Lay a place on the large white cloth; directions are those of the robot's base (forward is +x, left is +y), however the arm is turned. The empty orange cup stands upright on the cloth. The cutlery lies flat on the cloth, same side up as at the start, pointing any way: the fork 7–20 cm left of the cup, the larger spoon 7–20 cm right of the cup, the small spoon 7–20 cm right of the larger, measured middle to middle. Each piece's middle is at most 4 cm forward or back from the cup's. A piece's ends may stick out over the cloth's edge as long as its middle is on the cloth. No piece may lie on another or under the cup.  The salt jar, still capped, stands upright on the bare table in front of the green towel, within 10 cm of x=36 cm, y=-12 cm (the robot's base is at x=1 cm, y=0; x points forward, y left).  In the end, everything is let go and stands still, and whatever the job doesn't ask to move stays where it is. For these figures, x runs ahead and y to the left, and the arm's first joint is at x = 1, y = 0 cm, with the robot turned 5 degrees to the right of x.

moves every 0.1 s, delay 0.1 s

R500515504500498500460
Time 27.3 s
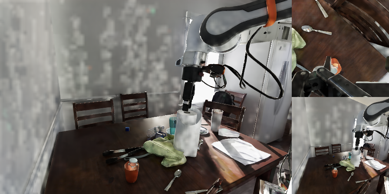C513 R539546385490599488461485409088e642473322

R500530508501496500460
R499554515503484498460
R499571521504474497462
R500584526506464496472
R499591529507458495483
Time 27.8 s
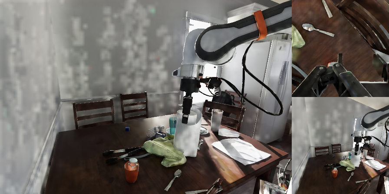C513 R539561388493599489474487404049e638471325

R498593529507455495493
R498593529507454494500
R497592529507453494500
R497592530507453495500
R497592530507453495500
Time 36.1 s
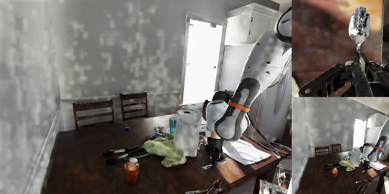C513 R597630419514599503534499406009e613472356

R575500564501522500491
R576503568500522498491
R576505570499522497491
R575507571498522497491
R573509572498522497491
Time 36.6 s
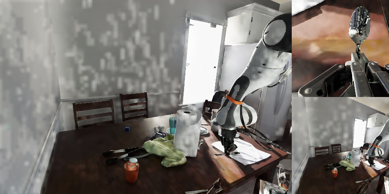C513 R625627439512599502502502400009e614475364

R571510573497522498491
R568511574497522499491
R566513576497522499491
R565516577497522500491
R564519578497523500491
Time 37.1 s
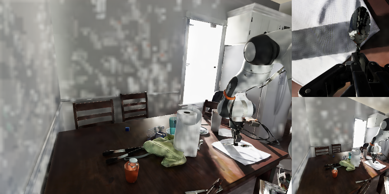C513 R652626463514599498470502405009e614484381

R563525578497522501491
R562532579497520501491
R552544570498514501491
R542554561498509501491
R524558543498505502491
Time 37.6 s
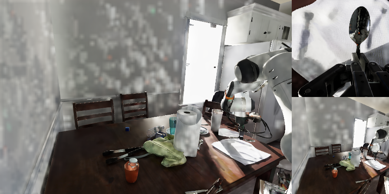C513 R676629485513599494447502415009e620501399

R509556529498502502491
R500544519498501503491
R495532513499500503491
R495520511500500503491
R495514509500501504491
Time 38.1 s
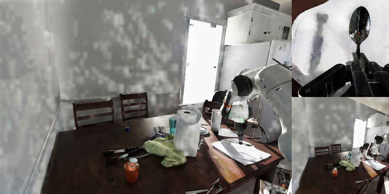C513 R681642492515599492445501416009e624515408

R496511507500501504491
R496512506500501504491
R496513505500501504491
R495513504499501504491
R497512504
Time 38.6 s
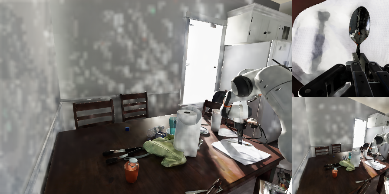C513 R681643493513599492445501417009e624516409

R499509504
R500505503
R500502502
hold
R499497500
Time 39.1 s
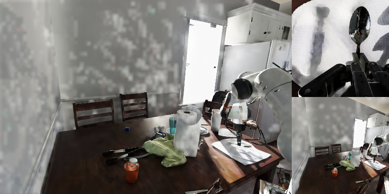C513 R681646494511599491444499417009e626519410

R499497499
R499498498
R500498497
R500498497
R500498497
R500498497
R500498497
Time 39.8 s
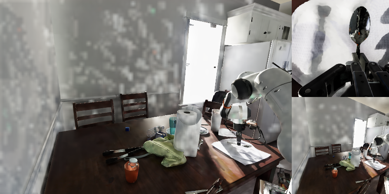C513 R680646495511599491444499417009e626519410

R500498497
R500498497
R500498497
R500498498
R500499498
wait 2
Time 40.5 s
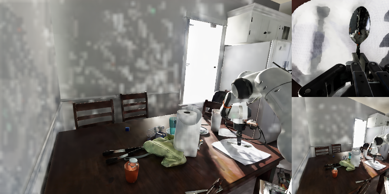C513 R680645494511599491444499417009e626518410

hold
hold
hold
R500500501501499499527
R500500501501500499527
R500500501501500499526
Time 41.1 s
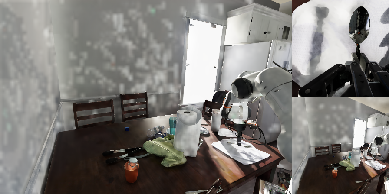C513 R680645494511599491444498417011e626518410

R500500501501500499516
R499486500501500499506
R498471498
R483460484500498500500
R467454469500496500500
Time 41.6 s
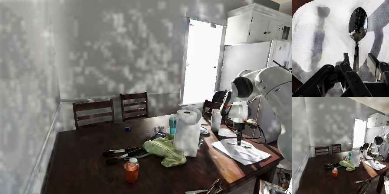C513 R680642494511599492445500417037e624515408

R449461450499492500500
R437469437499489500500
R431480428499487500500
R431487424499486499500
R433491424500485499500
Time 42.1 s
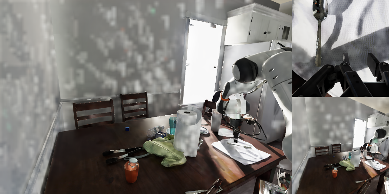C513 R661631479512599493454499411037e615497396

R434492426500486499500
R435492428501487500500
R436491431502488500500
R436491433502488500500
R436491435502488500500
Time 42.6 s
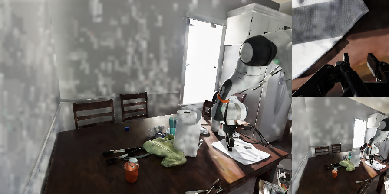C513 R634631453513599494473498404037e609483378

R436491436502488500500
R436490438503488500500
R436490440503488501500
R436491441503489501500
R435491442503489502500
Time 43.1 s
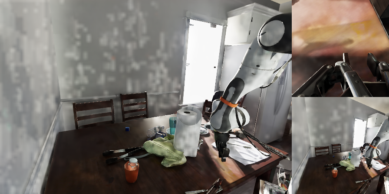C513 R612631431515599496490497401037e610475363

R434492444503489501500
R433495445503489501500
R433497446503489501500
R437504450503492501500
R440510453503494500500
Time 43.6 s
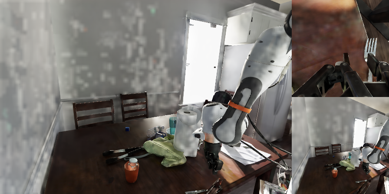C513 R586631406514599498507497400037e612471352

R456519469503498500500
R469528483
R484525497
R492520506501503499500
R493512510501503499500
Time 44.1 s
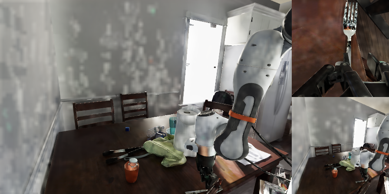C513 R571636390513599501515499401037e605472351

R491506512501503499500
R490503512501503500500
R490502512502503500500
R493502510
R497503507
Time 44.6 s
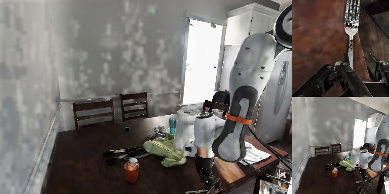C513 R570638391513599501513499401037e601474353

R499502504
R501501502
hold
hold
hold
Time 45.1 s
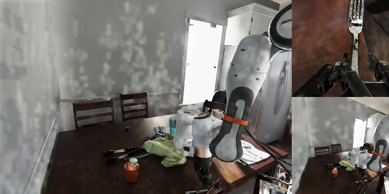C513 R569639393514599501512500401037e599475354

hold
hold
hold
hold
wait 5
R501499498
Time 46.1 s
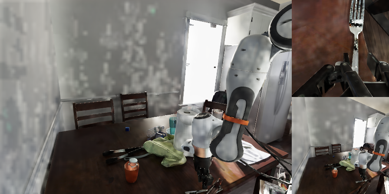C513 R569639393514599502512500401037e599474354

R502500498
R502500498
hold
hold
hold
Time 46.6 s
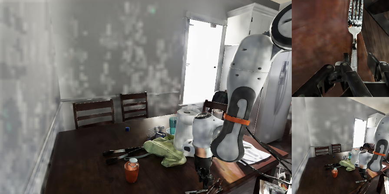C513 R569639392514599502512500401037e600474354

hold
R502506501
R505511501500499500500
R505516501
R506521502
R504523502
R504524503
R503521503
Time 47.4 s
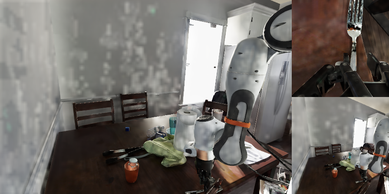C513 R571642392513599502513500401037e597476356

R501518505
R500514506
R499511507
R498508507
R498507507
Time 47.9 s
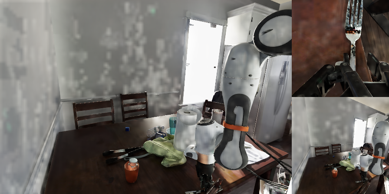C513 R572645391513599501513500401037e593478359

R498507506
R498507506
R499507505500500499464
R499506504500500499464
R500504502500500499468
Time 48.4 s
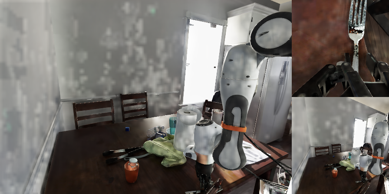C513 R572647392514599502513500401028e591479360

R500501501500500500478
R499499500500500500489
R500499499500500500491
R500499499500500500491
R500499499500500500491
R502483501
R504468502
R523454516500504500491
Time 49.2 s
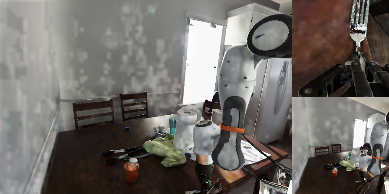C513 R571647393514599502513500401009e592479360

R541444527499508500491
R562448539499512501491
R575457544499515502491
R580471545498516502491
R580482544498517501491
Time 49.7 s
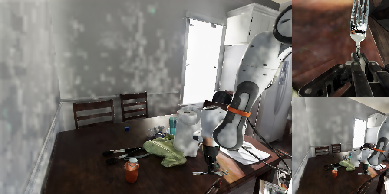C513 R585634407515599502500502400009e608473355

R578490545498517501491
R575494549497517501491
R574497552497517500491
R574500555497517499491
R575504557497517499491
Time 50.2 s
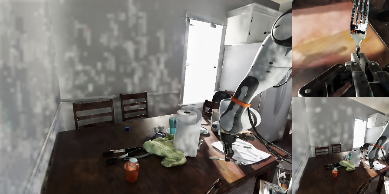C513 R619629428513599499472502404009e616473359

R575507557496517500491
R574513558496517500491
R571519558496516500491
R558531551496512501491
R545542544496508502491
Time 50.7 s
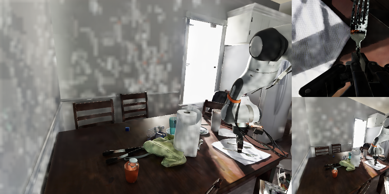C513 R650630448514599496449503414009e614481376

R523546530496503503491
R507545518497500503491
R495534510498499503491
R490522508499498503491
R490510507501498504491
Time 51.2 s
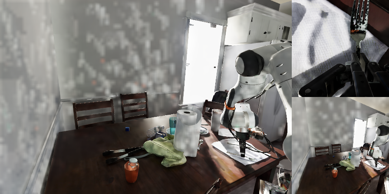C513 R661644456515599491444501417009e615493392

R491503507501498504491
R493499506501499504491
R493499505501499504491
R492499503501499504491
R492500502501499504491
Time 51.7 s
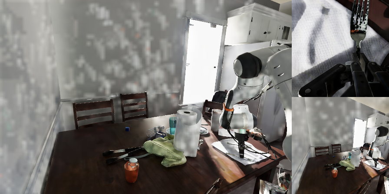C513 R660646457514599491444501417009e615495394

R493500502501499503491
R495499501
R497498501
R498498500
R499498499
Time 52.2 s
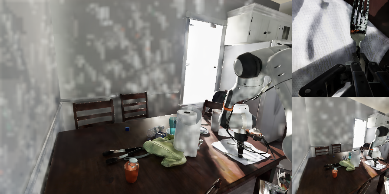C513 R659646458512599492444500417009e615495394

R499498499
R499498499
R499498499
R499498499
R499499498
R499499498
R499500497
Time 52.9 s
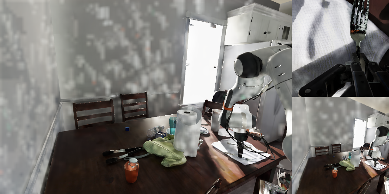C513 R658645458512599492445500417009e615495394

R499500497
R500500497
R500500498
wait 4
R500500500500500500527
R500500500500500500527
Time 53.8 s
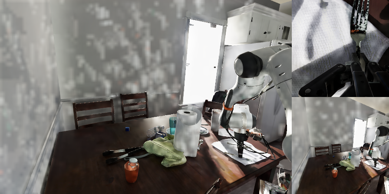C513 R658645457512599492444500417010e615494394

R500500500500500500526
R500500500499500500516
R499486501499499500506
R498471502
R487460511499487503500
